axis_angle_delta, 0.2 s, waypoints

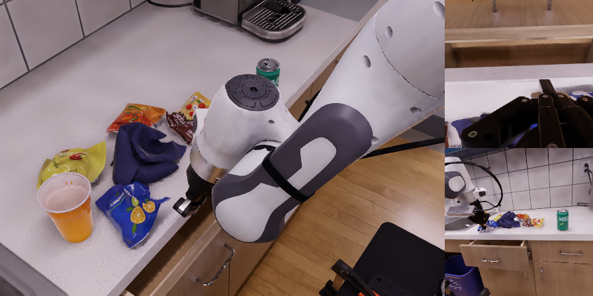R 468 29 249, 33 2 -94, -3 100 1, 0. Camera 93 427 949, 43 -56 -71, -79 -61 0

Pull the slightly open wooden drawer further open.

position: 0.9 -0.8 -4.8; rotation: -0.49 -0.28 0.83 1.0; gripper: 0.0
